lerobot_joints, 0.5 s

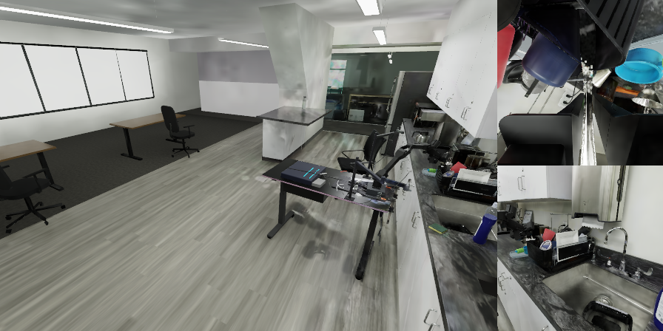R joints 45 131 123 -29 23 166, 490 397 351, 80 25 -54, -52 75 -41, 8. Camera -90 -2142 1143, -45 80 -40, 87 49 0
{"j1.pos": 45.1, "j2.pos": 130.7, "j3.pos": 123.4, "j4.pos": -28.8, "j5.pos": 22.9, "j6.pos": 166.3, "grip.pos": 10}

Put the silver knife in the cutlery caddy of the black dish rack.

{"j1.pos": 45.1, "j2.pos": 131.4, "j3.pos": 124.3, "j4.pos": -29.7, "j5.pos": 23.0, "j6.pos": 166.3, "grip.pos": 0}
